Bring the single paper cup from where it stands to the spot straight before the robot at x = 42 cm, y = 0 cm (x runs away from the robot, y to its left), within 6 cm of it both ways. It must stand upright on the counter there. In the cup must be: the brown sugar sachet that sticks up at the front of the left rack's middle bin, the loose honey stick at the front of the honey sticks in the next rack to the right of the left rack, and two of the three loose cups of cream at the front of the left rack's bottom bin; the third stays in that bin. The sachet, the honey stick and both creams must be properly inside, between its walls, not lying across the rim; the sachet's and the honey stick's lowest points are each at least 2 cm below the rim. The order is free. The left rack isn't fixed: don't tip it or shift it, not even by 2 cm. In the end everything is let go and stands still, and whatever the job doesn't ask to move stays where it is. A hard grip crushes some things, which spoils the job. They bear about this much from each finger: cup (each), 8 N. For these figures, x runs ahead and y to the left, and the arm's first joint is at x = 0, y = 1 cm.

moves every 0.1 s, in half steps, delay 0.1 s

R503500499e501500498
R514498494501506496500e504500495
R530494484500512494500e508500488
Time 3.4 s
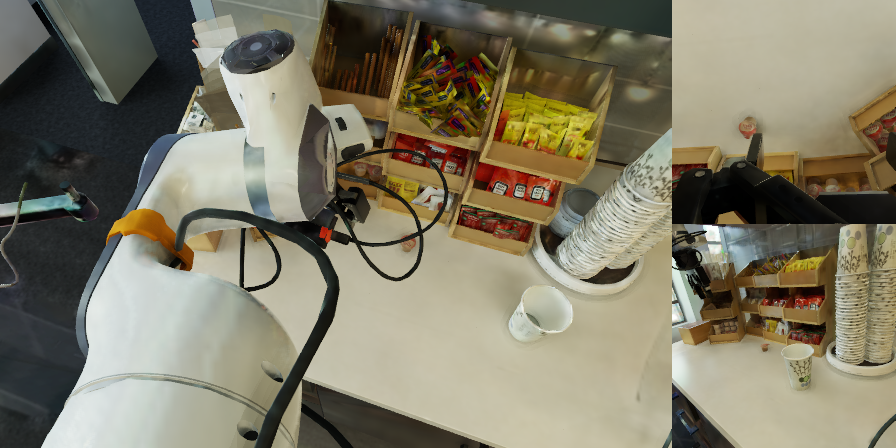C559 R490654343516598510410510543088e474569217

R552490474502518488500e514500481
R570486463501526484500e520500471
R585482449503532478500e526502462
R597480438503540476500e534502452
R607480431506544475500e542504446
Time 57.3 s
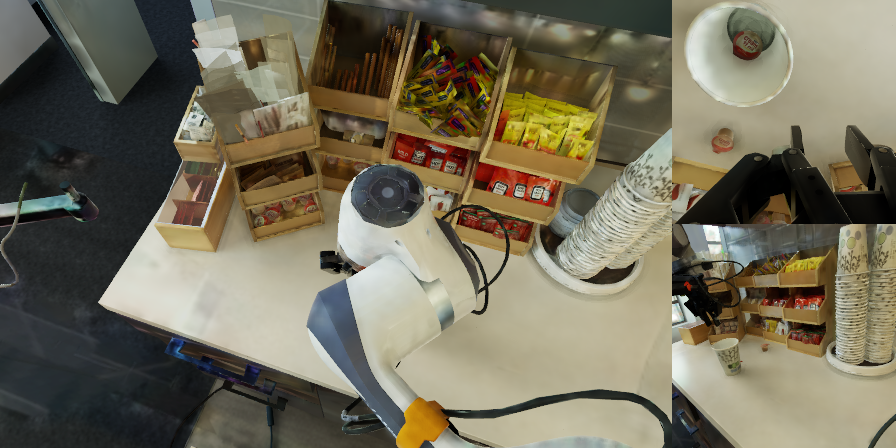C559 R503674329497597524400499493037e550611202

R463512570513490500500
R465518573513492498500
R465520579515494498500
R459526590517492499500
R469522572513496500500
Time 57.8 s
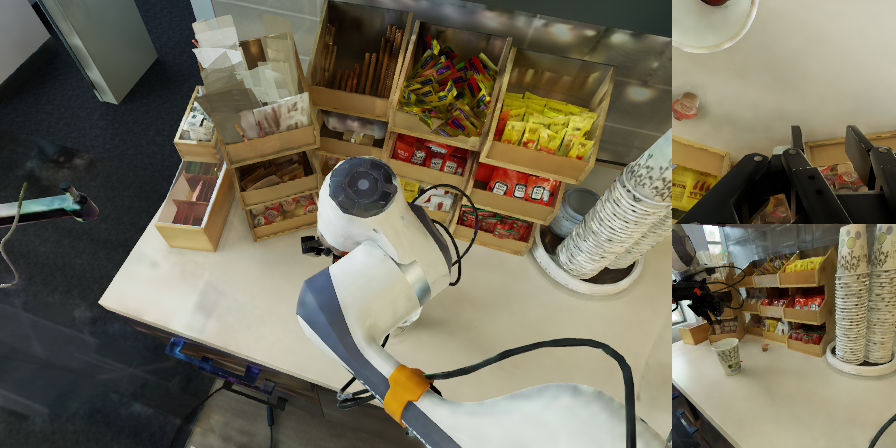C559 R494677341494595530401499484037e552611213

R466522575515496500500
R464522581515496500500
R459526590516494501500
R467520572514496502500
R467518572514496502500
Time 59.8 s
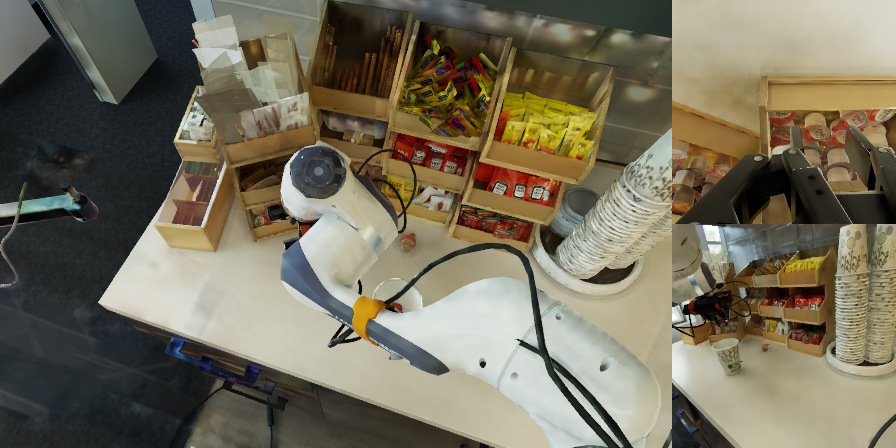C559 R476688368486590542405500470037e550614243

R502496513506504502500
R500498513506504502500
R501498511
R502500507
R501500504
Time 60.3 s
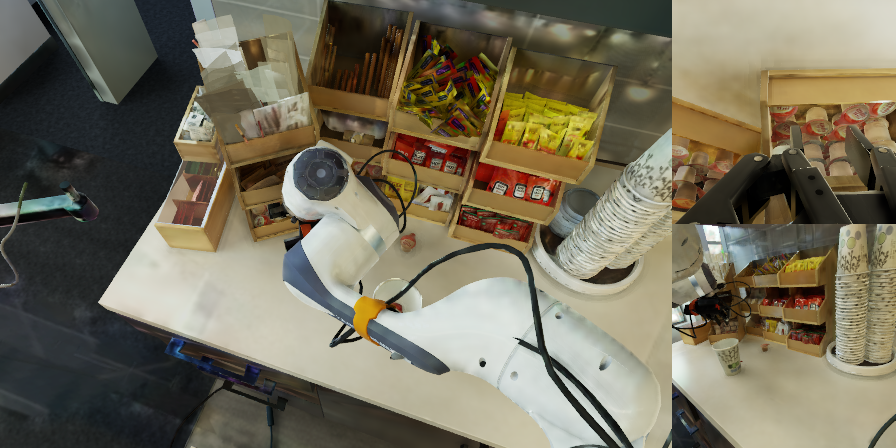C559 R476688369485589544404499471037e550614243

R501498503
R502500501
hold
hold
hold
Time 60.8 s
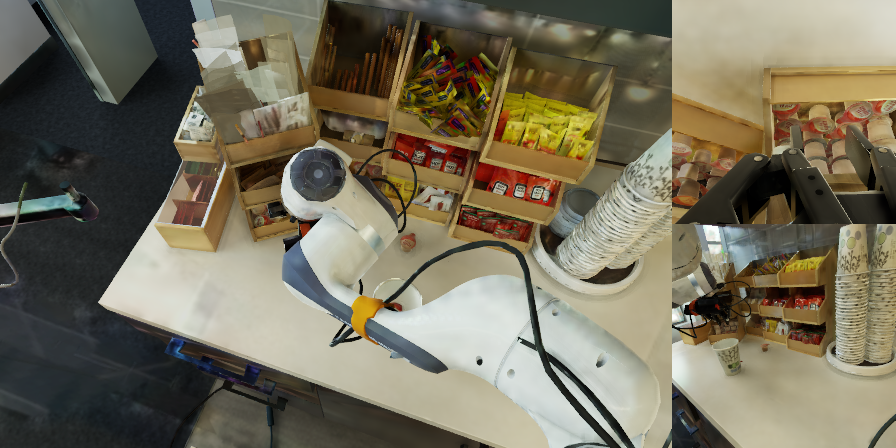C559 R476687370487588545404500472037e549612243

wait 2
R499504504505498497493
R500510508511498497493
R501524517523498493500
R501538523531498489500
R497554529533496487500
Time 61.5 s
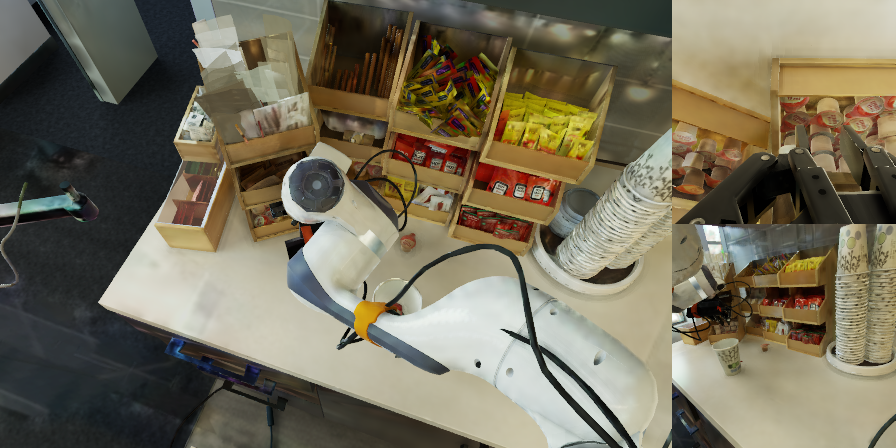C559 R477689373489585552404505471029e549613244

R492562533531496489500
R490546524521498494500
R489538528511500497500
R490528532
R491526537
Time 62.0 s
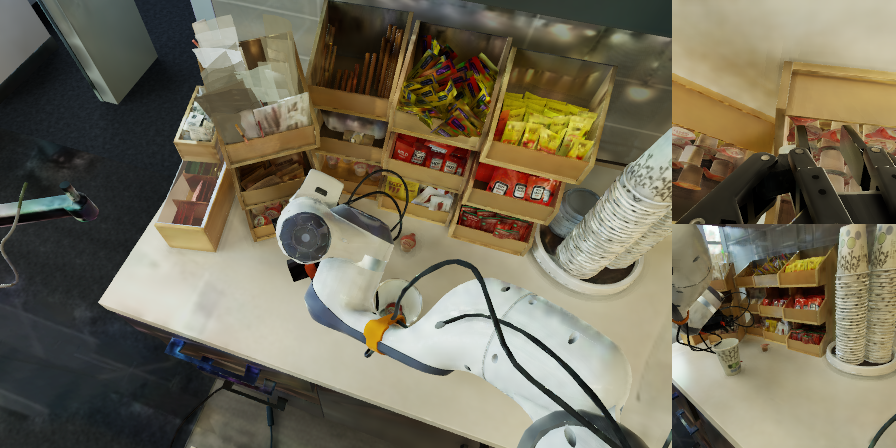C559 R477699377493577564406516471029e548615248

R489520528
R488522524
R490522520
R491522516
R491522516
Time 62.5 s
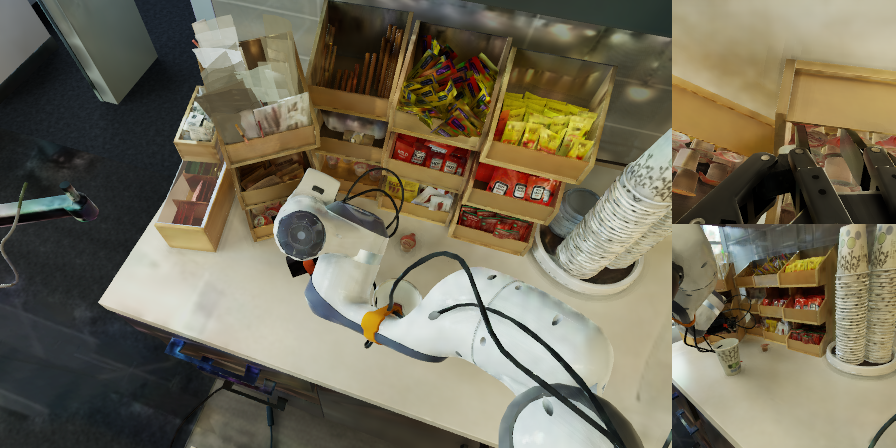C559 R476703381495576565406517472029e547617253

R491520514
R492520512
R493520510
R493520508
R494518506
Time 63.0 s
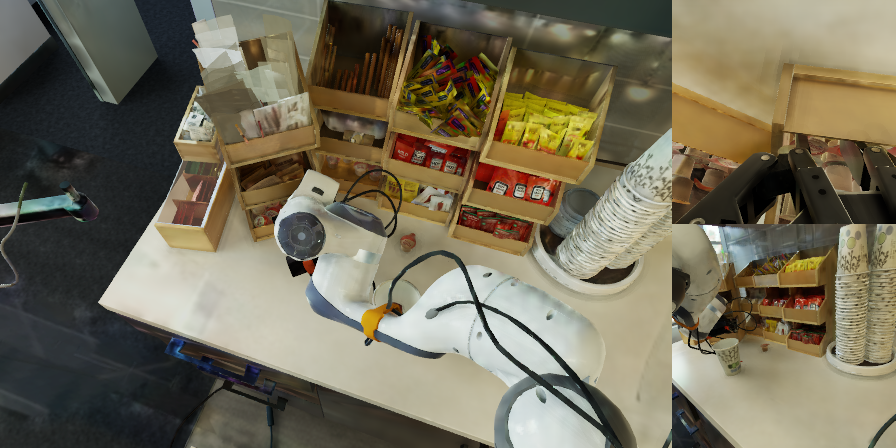C559 R476705383494576565406517471029e547619255

R494516505
R495514503
R496512501
R496510501
R496508499
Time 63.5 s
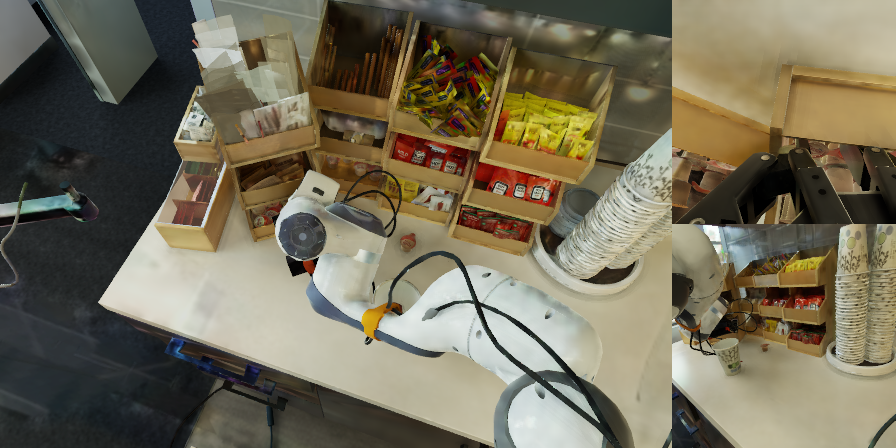C559 R475706384493575565405516472029e547621256

R499508497
R499508497
R499508496
R495508494
R492508493
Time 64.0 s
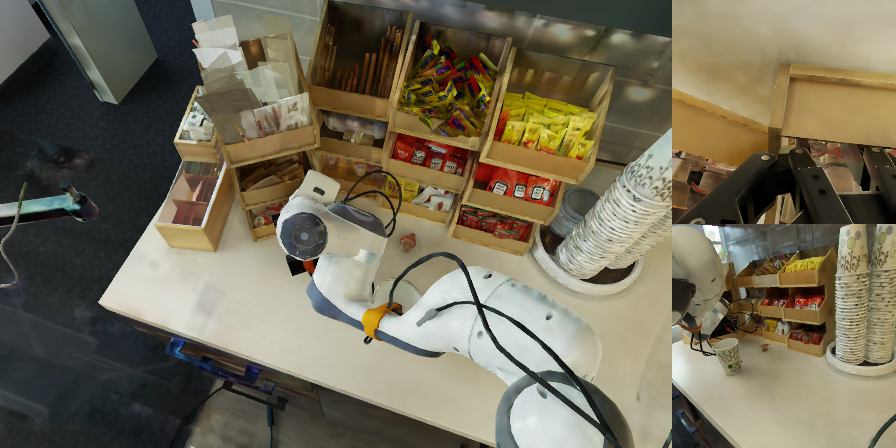C559 R475706384493575566405515472029e548622256

R484508491
R477508487
R471508485
R470508482
R469508480
R467508477
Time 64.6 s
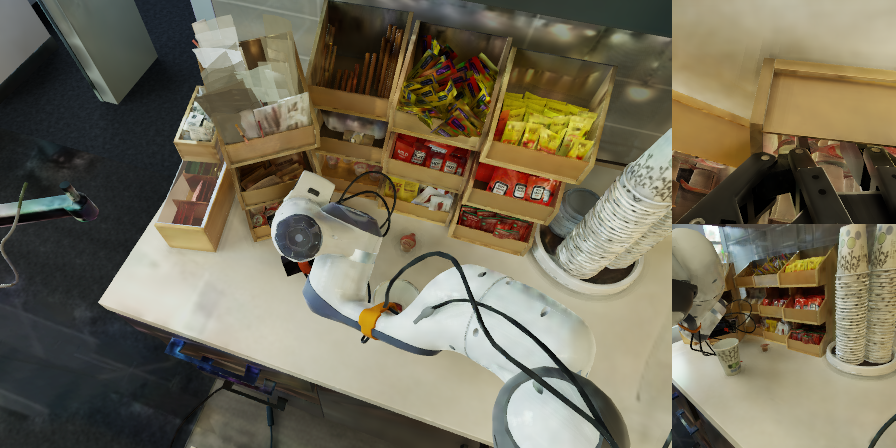C559 R472706384492575566405515471029e547622257

R472508477
R478508476
R490496478
R498484479
R515468471490502505506
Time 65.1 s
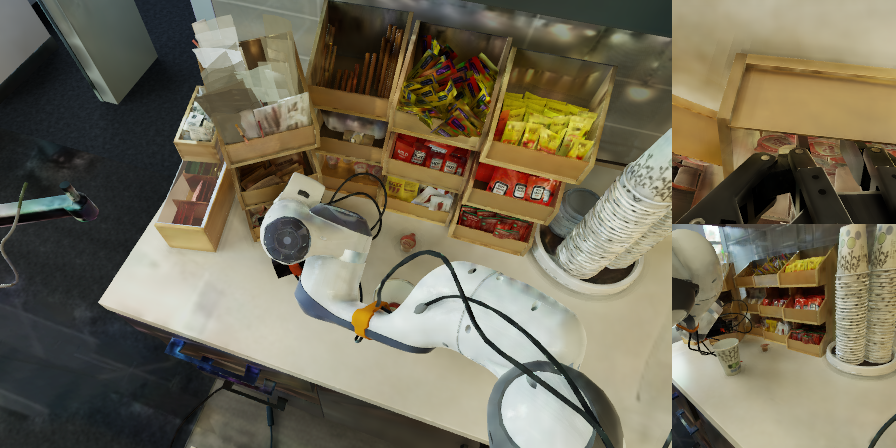C559 R467706383491575566406515471029e547622258

R530452465483502514506
R541442462482502517505
R545438464483498520500
R532452470490496513500
R516468476494496506500
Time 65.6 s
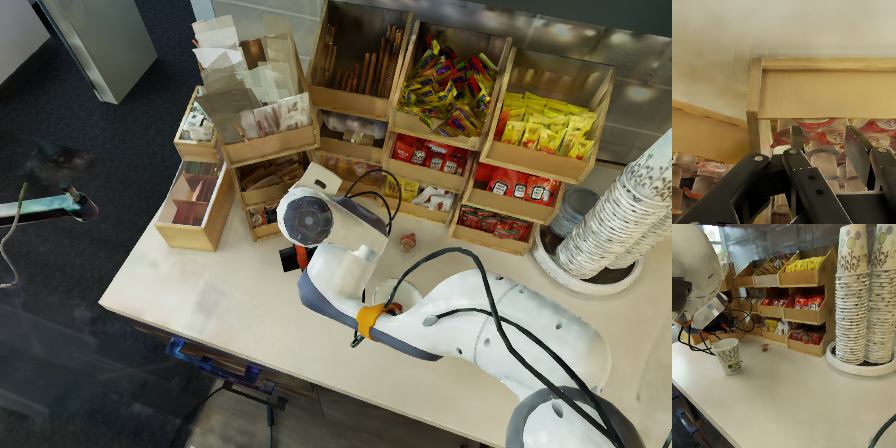C559 R473701380486579559404503473036e549621253

R500478479497494503500
R491482482499494502500
R490482484499494502500
R494480486
R500482487
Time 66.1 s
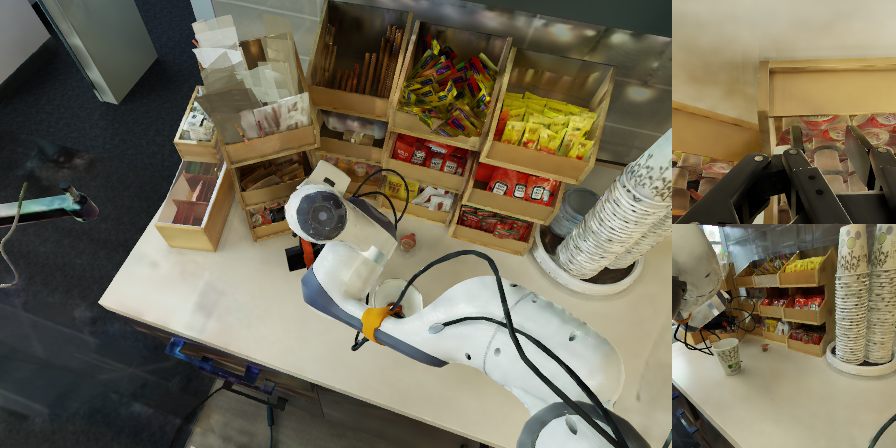C559 R473699379483580558404499472036e550621250

R503488490
R506494494
R503500497
hold
hold
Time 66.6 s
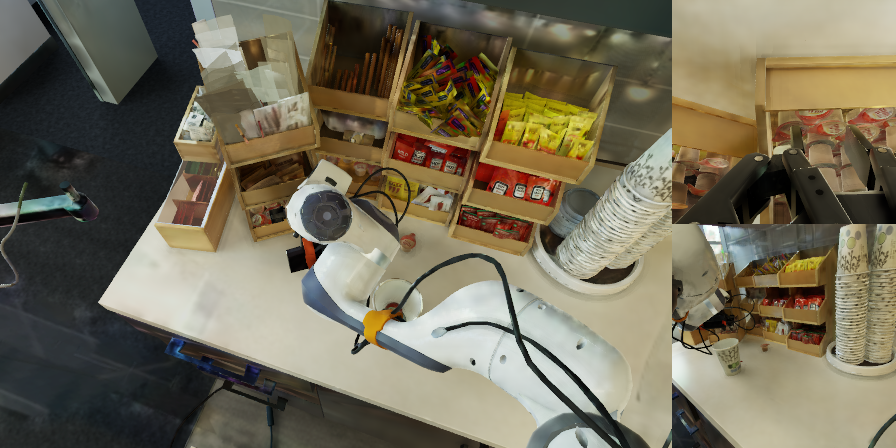C559 R473697377481580557404499471036e551620248

hold
hold
hold
hold
hold
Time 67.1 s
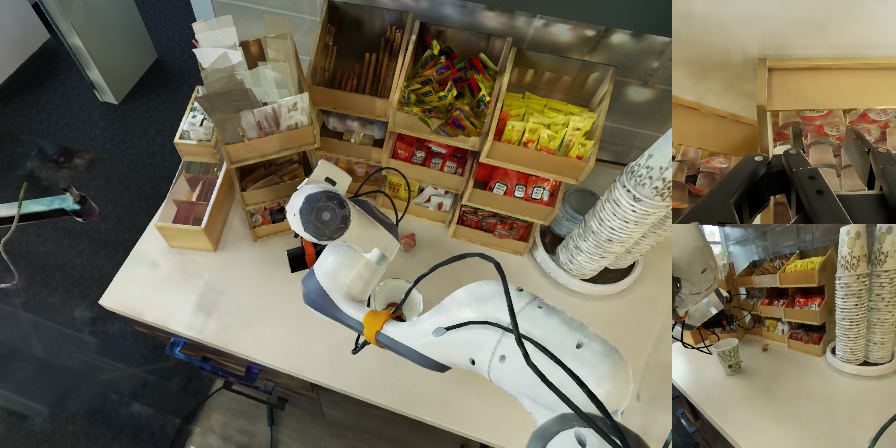C559 R474697377482580557404500471036e551620248

hold
hold
hold
hold
hold
hold
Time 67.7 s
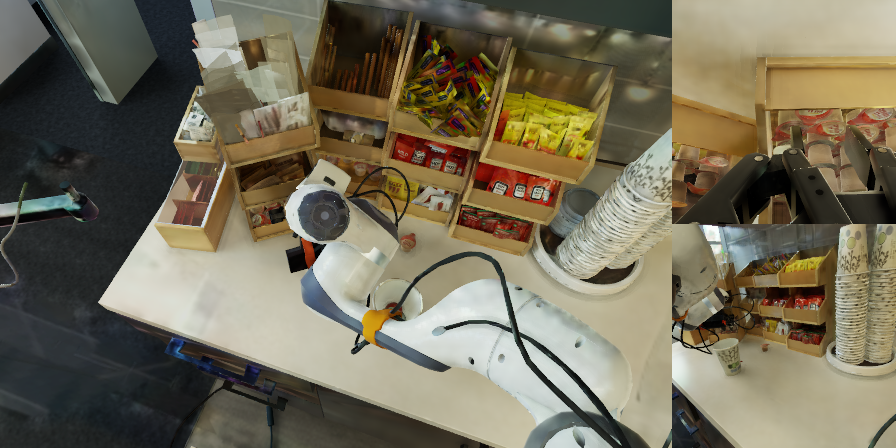C559 R473697377482580557404500470036e550619248

hold
hold
hold
hold
hold
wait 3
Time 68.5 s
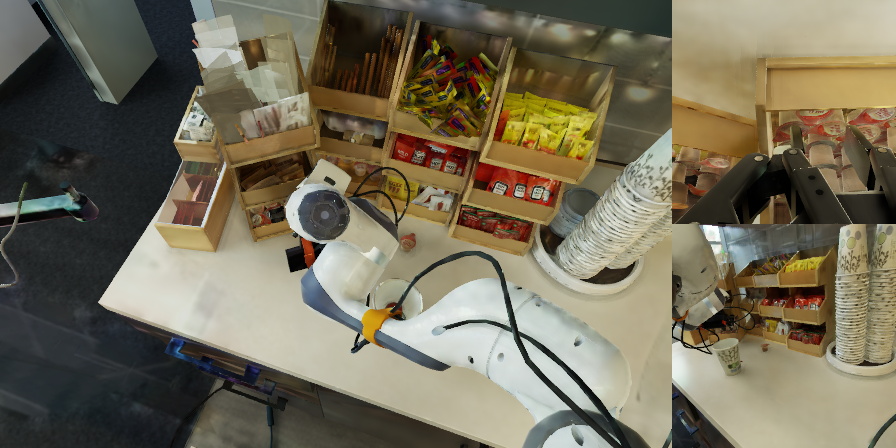C559 R473697378482580557404499471036e550620249

hold
R498506506
R496512511504500499500
R493524523508500500500
R492532531510500501500
R492528527510500503500
R492526525505500504500
R491522522
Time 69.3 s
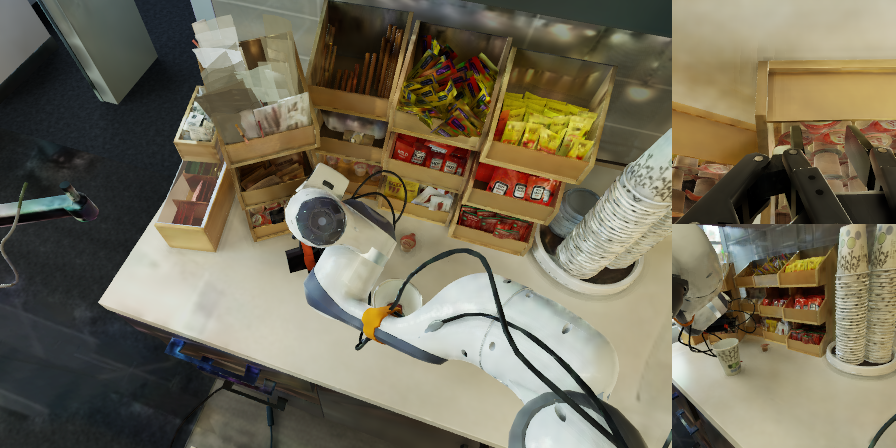C559 R473702381483578560404501472036e549621252

R492520520
R491520516501498503500
R492522512497498501500
R493522510
R493522508494498500500
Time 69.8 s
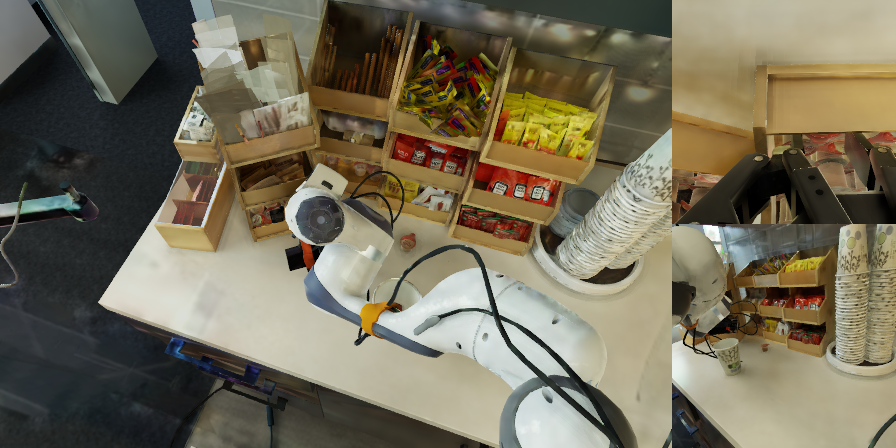C559 R472705383483579559404501472036e549623255

R494524506492498500500
R495520503492498500500
R496516501494496498500
R499514497494496498500
R499512497494496498500
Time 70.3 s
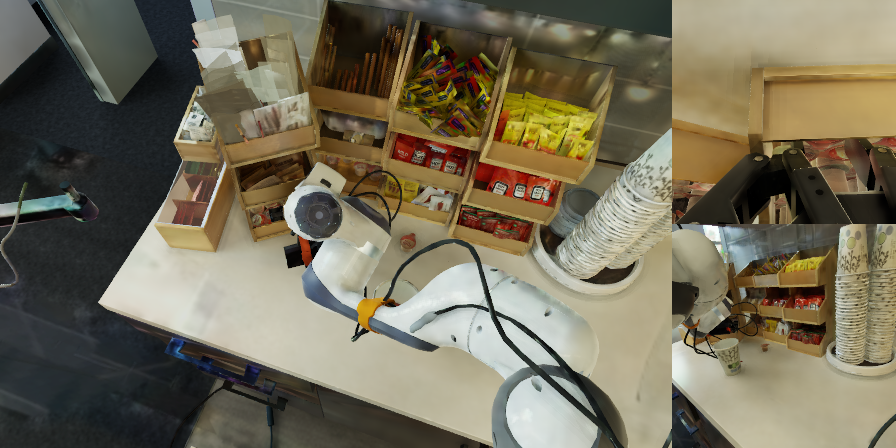C559 R472707384483580558404499472036e548623257

R501512496
R499512496
R499510497
R499510497
R499512496
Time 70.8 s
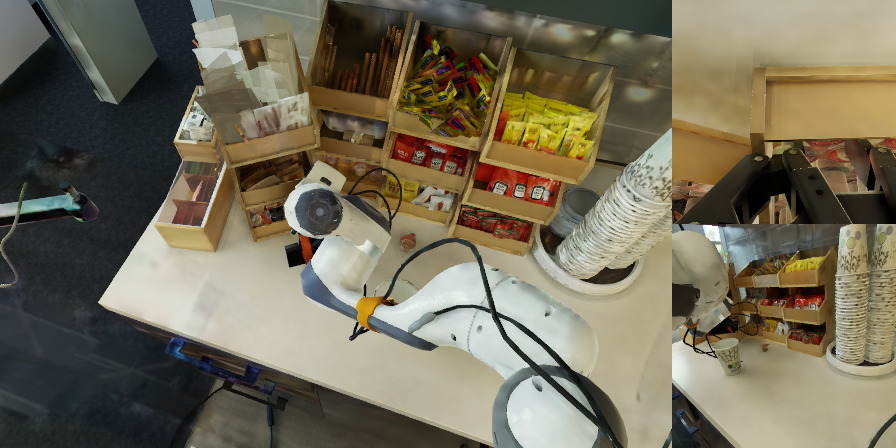C559 R472707384483581557404500471036e548624257

R499512496
R500512494
R500510494
R500510494
R500510494
R494506492498500499494
R490502491498500499494
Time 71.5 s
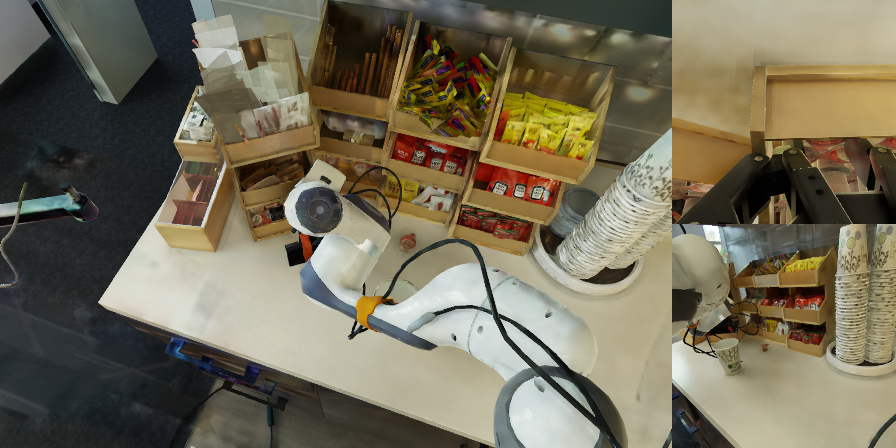C559 R472707385483581556404500471036e548625258

R487504490500500500494
R485506489
R485508489
R485510489
R485510489
R485510489
R485510489
R485510489
R485510489
R485510489
R485510489
R485510489
R494504492506502502500
R501498496511502504500
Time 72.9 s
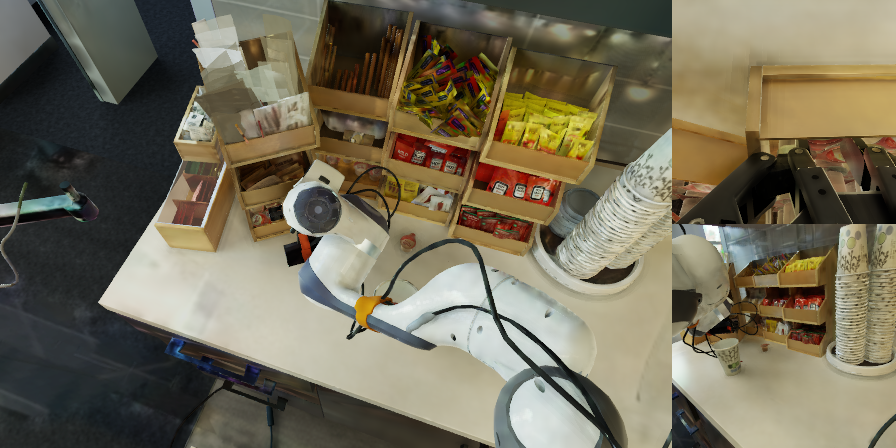C559 R471707384483581556404500470030e548626258

R502502494515502505500
R502506494519502508500
R502506494514502509500
R502506492510502509500
R500504492506502508500
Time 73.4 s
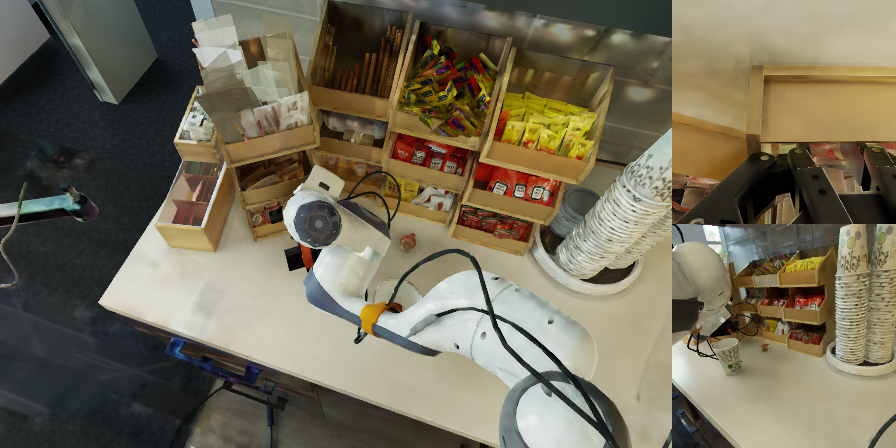C559 R471707385482577561405502470030e550628257

R500504492505502506500
R500504492505502504500
R500504492505502504500
R500504492505502504500
R500504492503502505500
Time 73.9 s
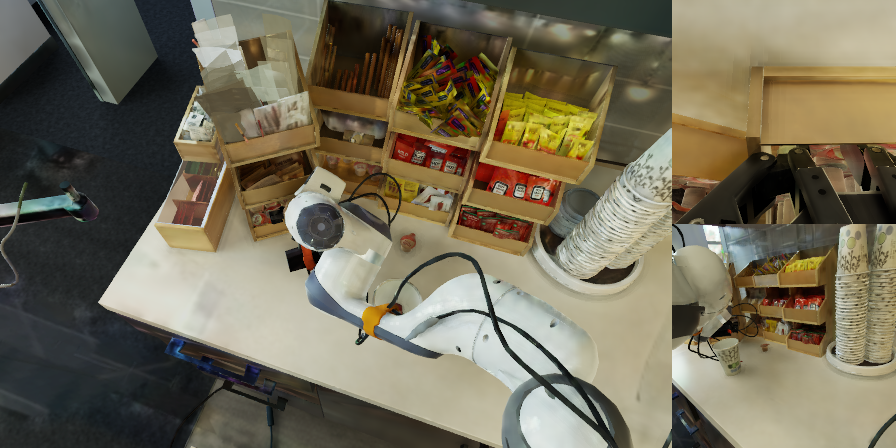C559 R471707385482576562405501470030e550629256

R500504492503502505500
R502500492503502505495
R502498494501502504495
R502498492497502503500
R502496492493502502500
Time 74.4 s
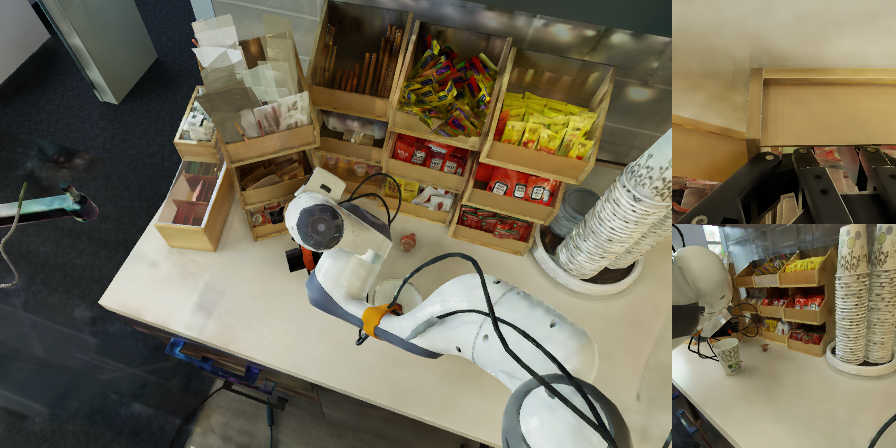C559 R471708385482576562405501470025e550629256

R502498492492502500500
R504500495490500497500
R504500495491500495500
R504500495494502494500
R506500495496502492500
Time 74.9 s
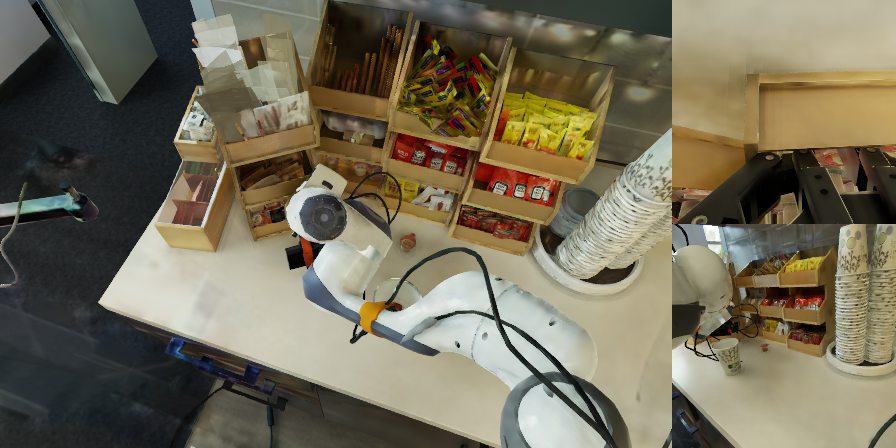C559 R471708384480579558405498470025e550629257

R506498495498502493500
R508498496
R506498495
R506498495
R506498495
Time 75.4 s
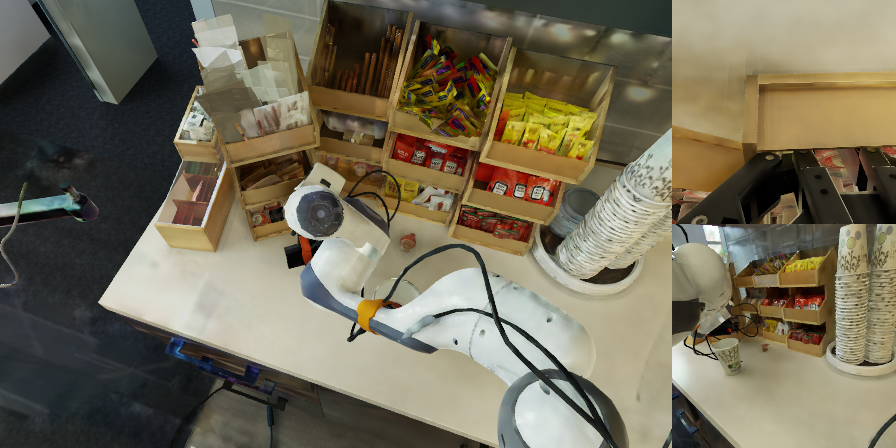C559 R471708384482580557404499470025e549628257

R505496497
R503496497
R499498496
R497498497
R494498498
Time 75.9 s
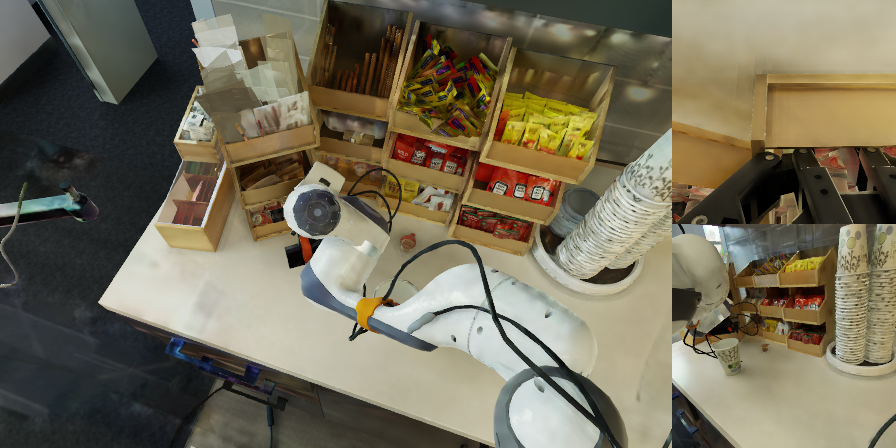C559 R472708384484581556404501471025e548625257

R494500498
R494500498
R494500498
R496500499
hold
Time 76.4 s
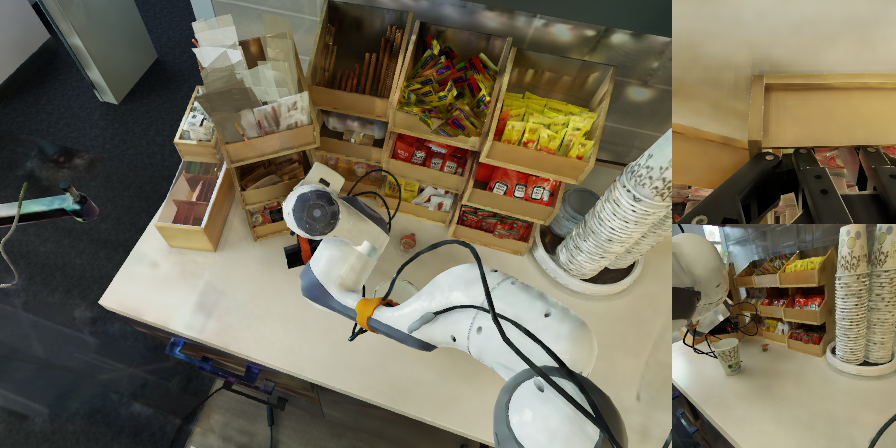C559 R472708384484581556404501472025e548625257

hold
hold
hold
R502492501506500502500
R503482499510500503500
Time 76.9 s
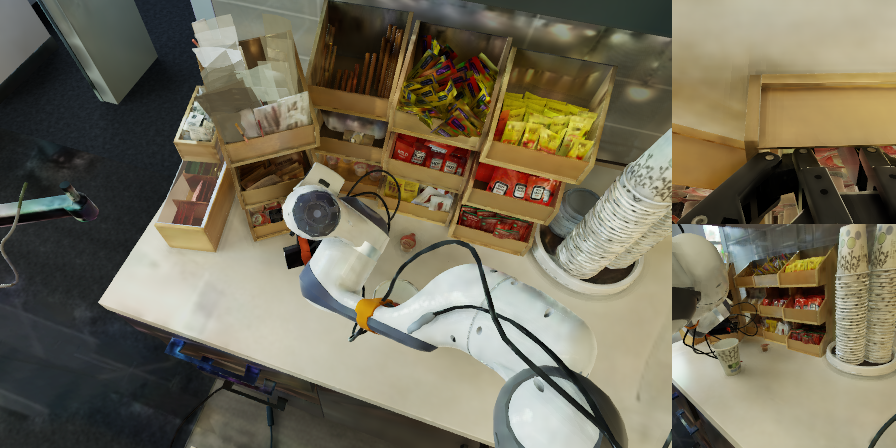C559 R471708384483581557404500471025e548625257

R503466497519500506500
R506454494525500508500
R507450492525500508500
R507450492523500507500
R503460497515500505500
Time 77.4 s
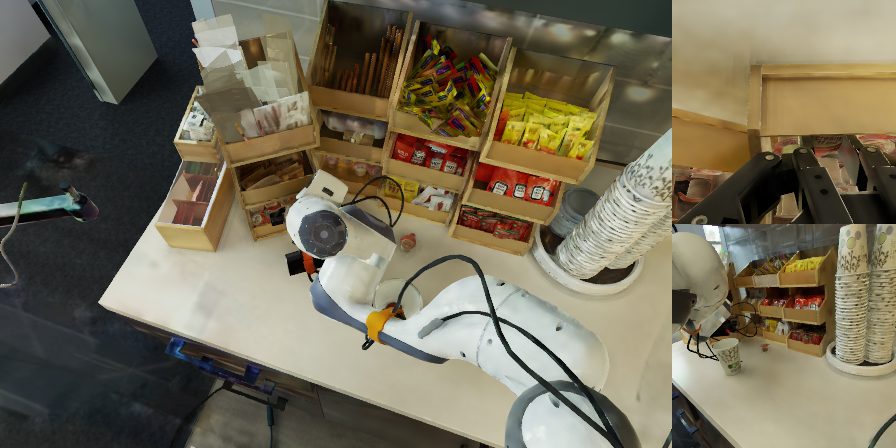C559 R472704382481574565404500471025e550625254

R501468503511500504500
R498476506508500502500
R498480508506500502500
R500482508
R501482511
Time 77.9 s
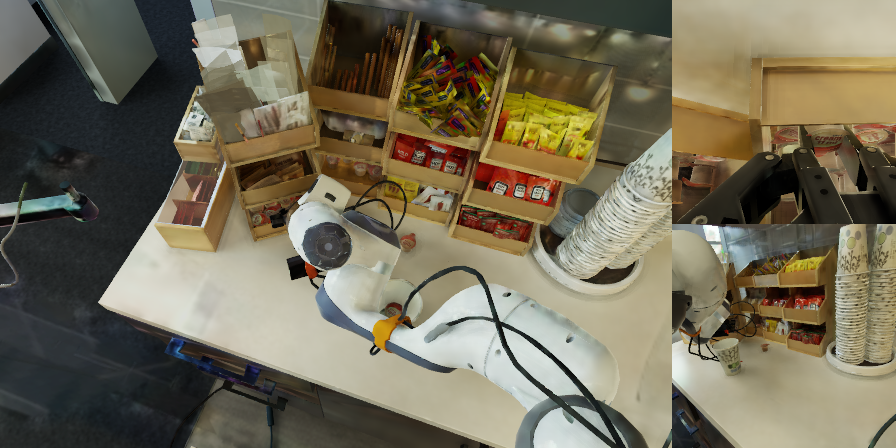C559 R472702381479571567404500470025e552625251

R501486509
R504492508
R505498506
R503500503
R503502503
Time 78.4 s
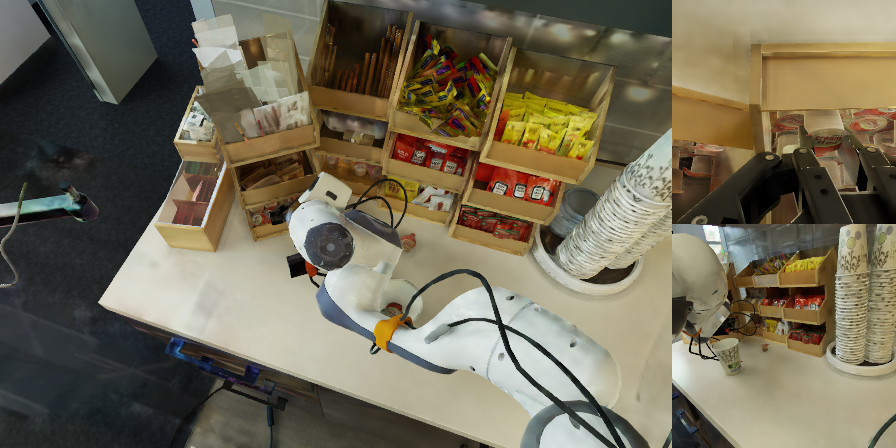C559 R472699382478569569404499471025e552626250

hold
R503502503
hold
hold
hold
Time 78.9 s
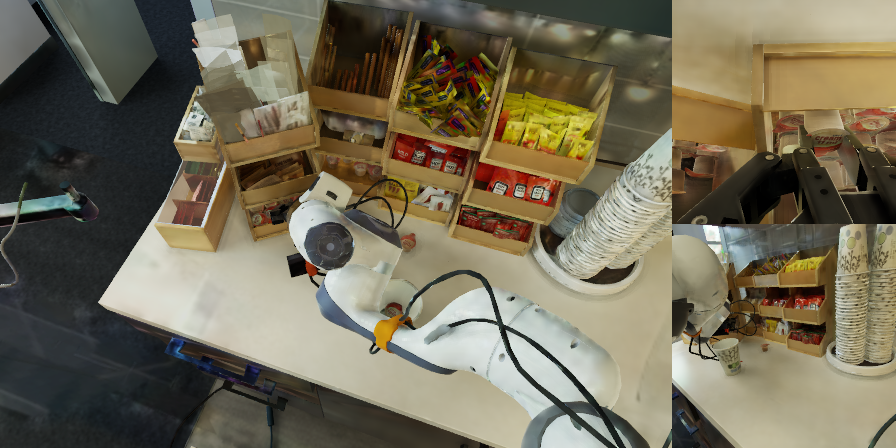C559 R472699382479569569404500471025e553627250

hold
R499492497506500502500
R499484496511500504500
R503466482517500507500
R506452468520502510500
R513448439506502508500
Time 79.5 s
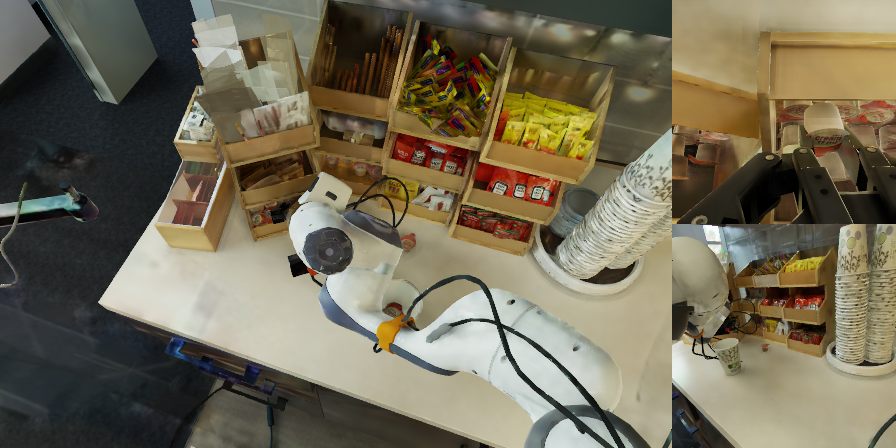C559 R473697383480566573404503471025e553627248

R517452413492500506500
R512466420486500504500
R522472415478502497500
R530476411472504496500
R534478412471506493500
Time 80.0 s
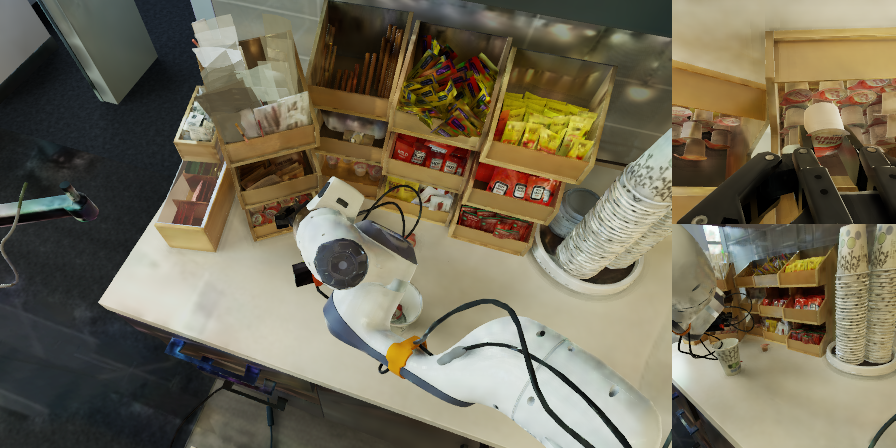C559 R476688373479567571404499473025e555622236

R546478407468510490500
R554482406464514489500
R554488408464514489500
R556486408464516489500
R556486407463516491500
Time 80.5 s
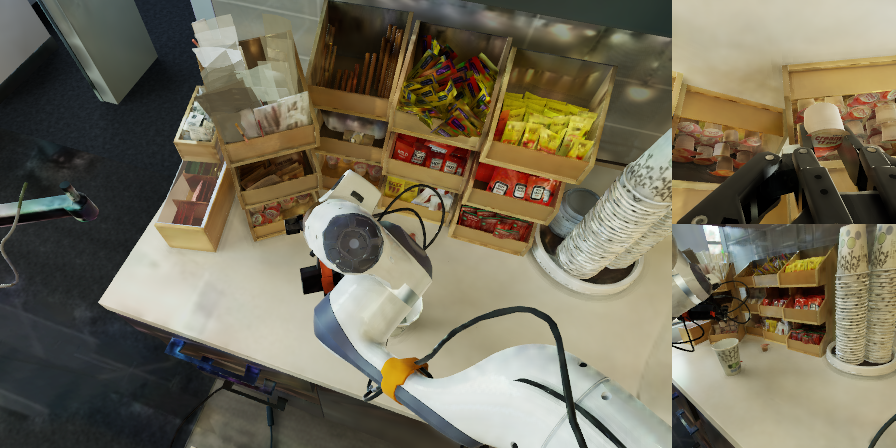C559 R485681360485579559402497479025e551609223

R553486412464516493500
R552484414464514495500
R552482414464514495500
R548480419468514496500
R548478419469516499500
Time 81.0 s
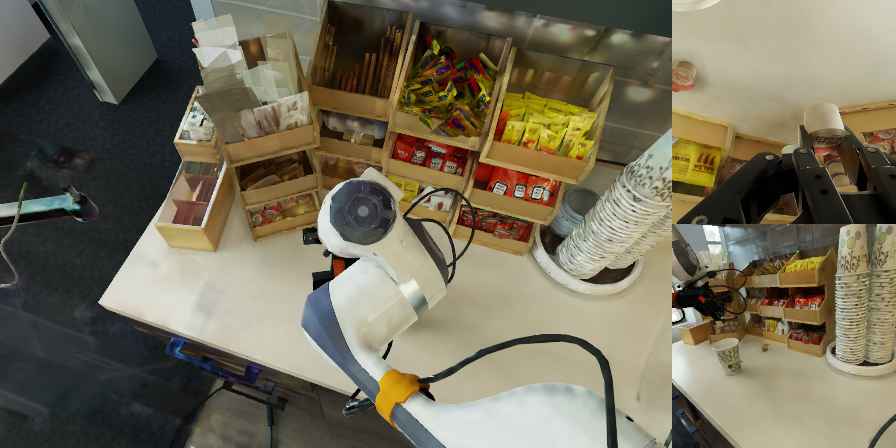C559 R496676346495591541401499489025e547604210

R552478420469516499500
R554478420470516501500
R557488424475514501500
R559500426480514502500
R556508429484514503500
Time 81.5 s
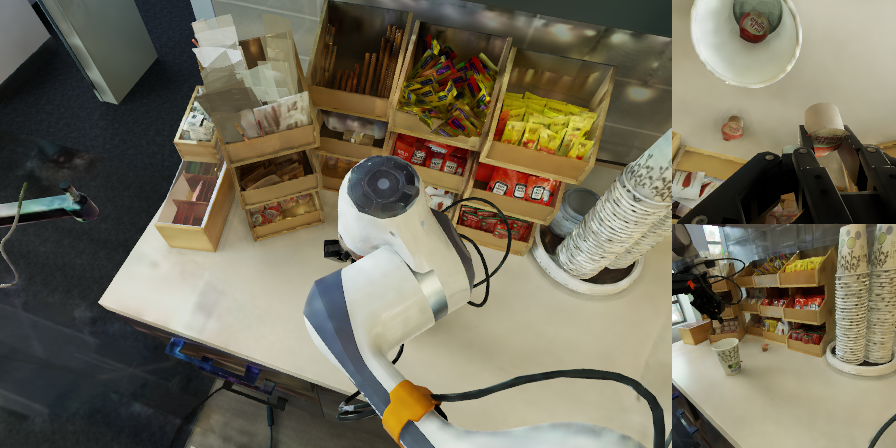C559 R506672332501597525400502499025e545603202

R539510441488510505500
R529514448492508506500
R518516455494506506500
R515518459496506505500
R511516464496504505500
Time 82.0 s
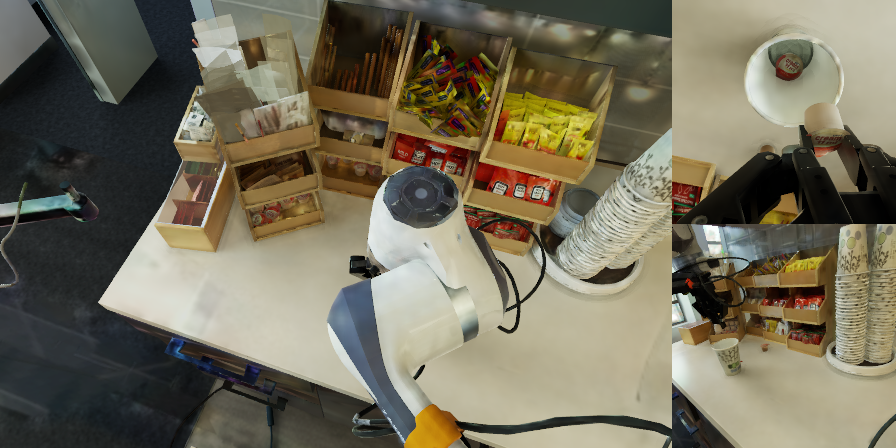C559 R516674323503598519400502505025e544606194

R510514468497504503500
R509512471
R505510478
R504510480
R504510480497504501500
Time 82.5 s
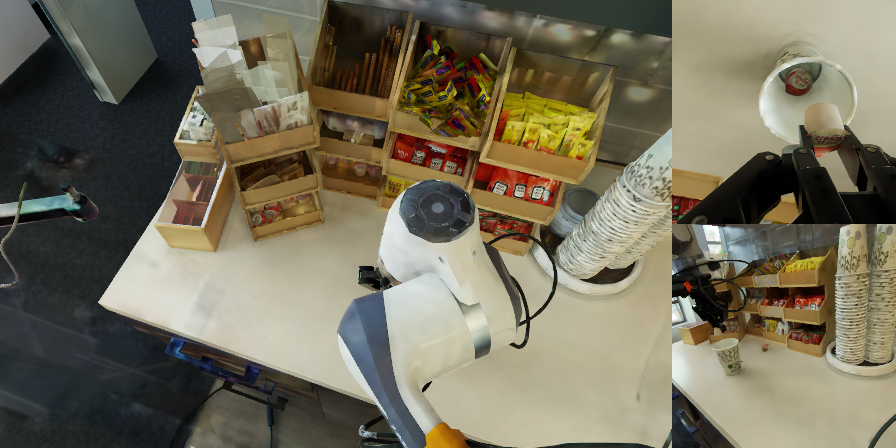C559 R518675320502598518400501507025e543607190

R507510479
R507510479
R503508484
R500508487
R499506489
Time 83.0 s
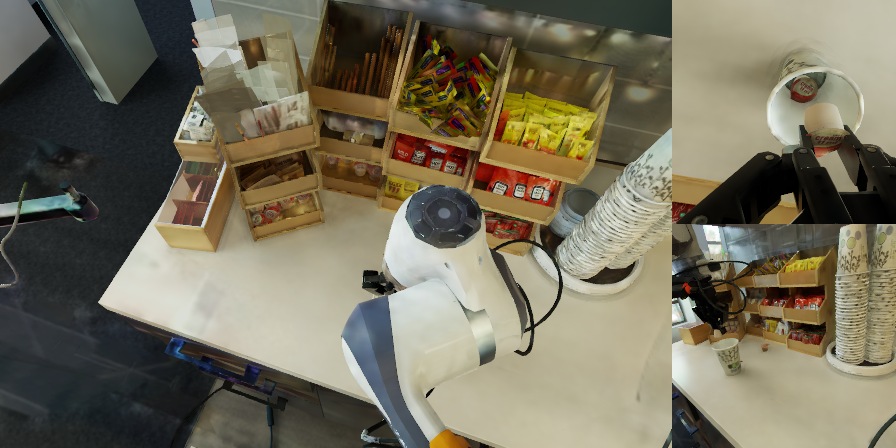C559 R520676318502598517400501508025e543608189

R499506491
R499506491
R499506491
R497504495
hold
hold
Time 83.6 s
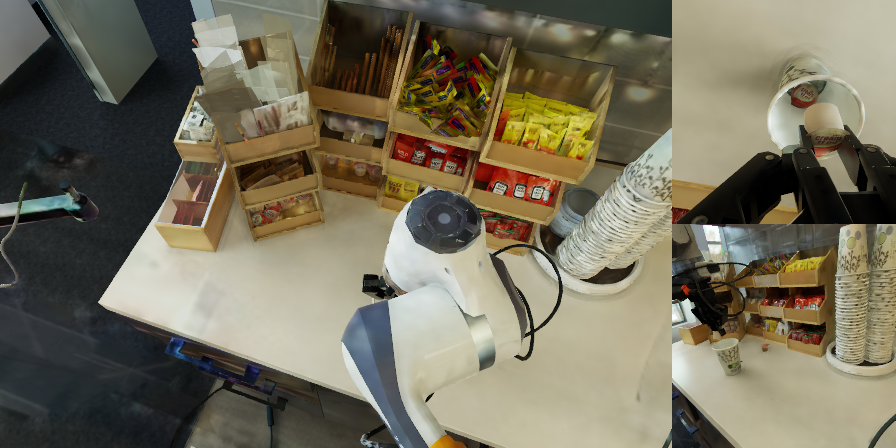C559 R520677316502599517400501509025e543608188

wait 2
R501512504
R500526508
R500550513
R503566518
R502572521
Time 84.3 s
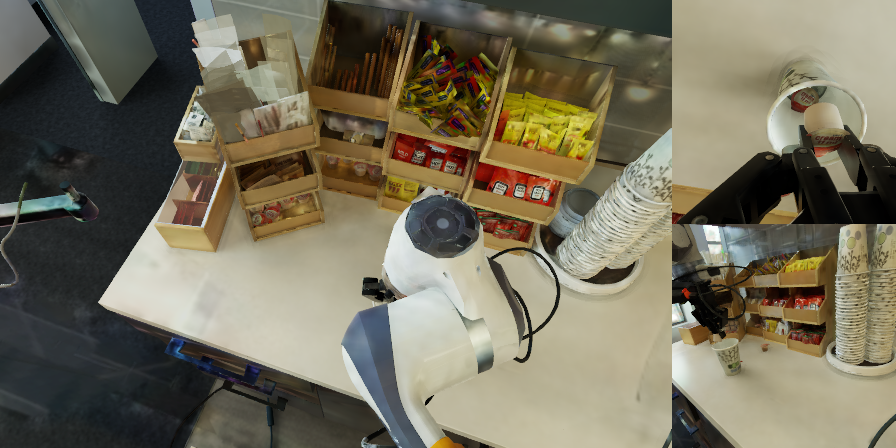C559 R520680316502599517400501508025e543609188

R500554521
R497544522
R497538522
R499538523
R500536521
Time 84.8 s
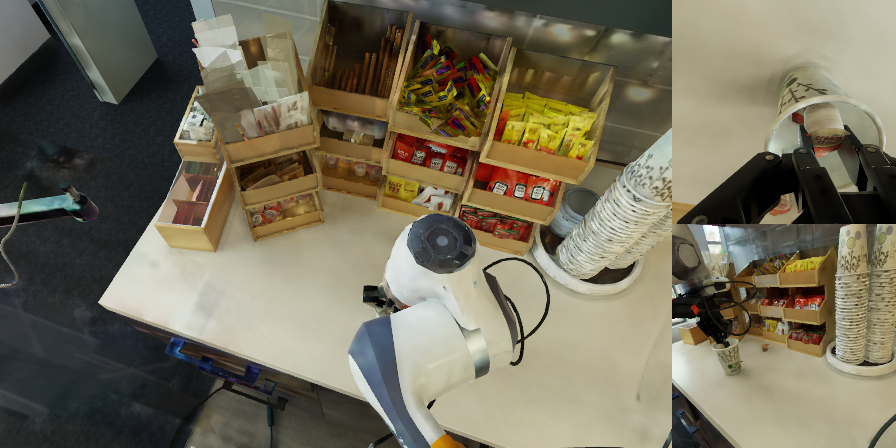C559 R520688317500599517400499507025e545610189

R500530519
R500526519
R500526519
R500528519
R500530519
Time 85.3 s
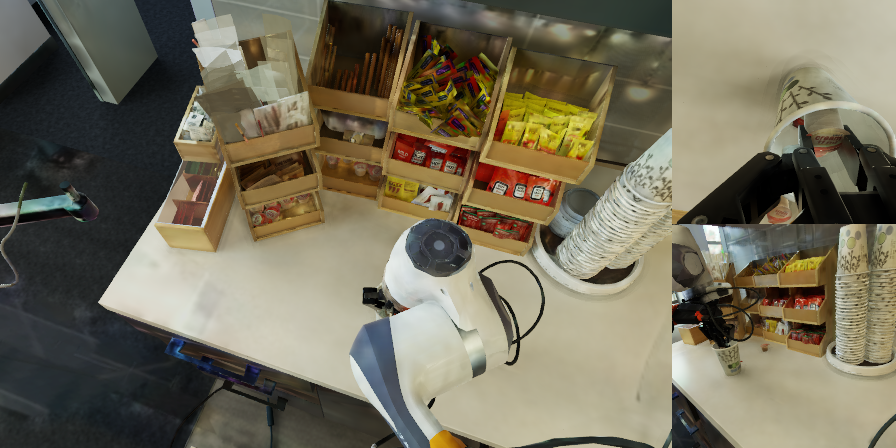C559 R520692318500599517400499506025e545610191

R499524516
R500518515
R500514515
R500512515
R500512515
R500512515
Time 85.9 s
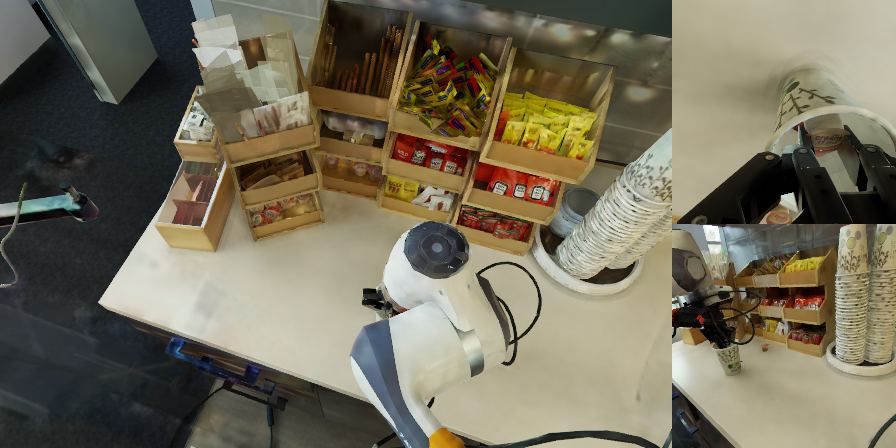C559 R520694318500599517400499507025e546610192

R501510511
R501506509
R505502506
R507498504
R506498502
